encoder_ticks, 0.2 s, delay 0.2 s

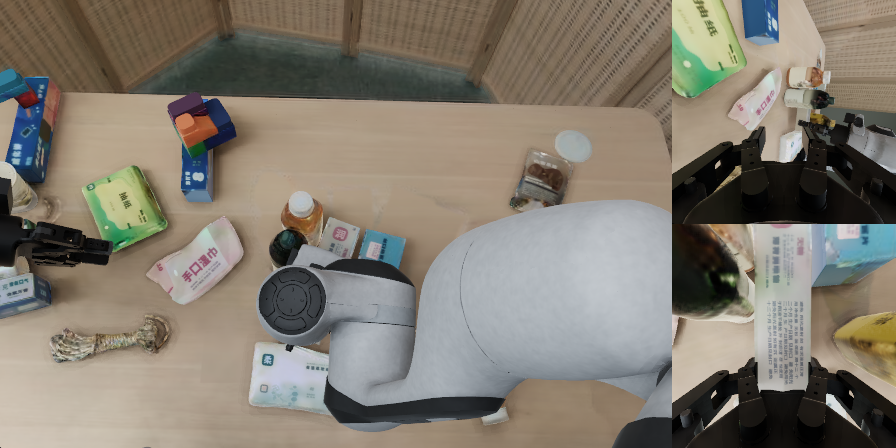R joints -14 12 54 -154 -53 160 61, 285 38 64, 15 -3 -99, -29 -96 -2, 50. L joints 28 20 16 -132 -47 93 26, 356 370 136, 6 -89 -45, 4 -45 89, 45. Camera 112 12 895, 38 -1 -92, 5 -100 3
1889,2179,2660,291,1446,3866,2739,50,2372,2274,2234,546,1517,3111,2349,45

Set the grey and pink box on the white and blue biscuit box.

2114,1806,2559,214,2109,3749,2199,9,2372,2274,2234,546,1517,3111,2349,45
